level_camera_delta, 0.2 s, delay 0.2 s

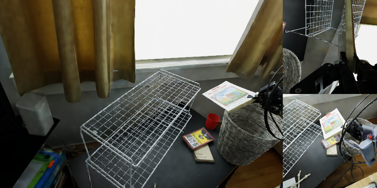R 453 402 543, -65 49 58, -45 -86 21, 13. Camera 870, 4 60 80, 100 -7 0

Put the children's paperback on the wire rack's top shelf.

R430443505507482512487
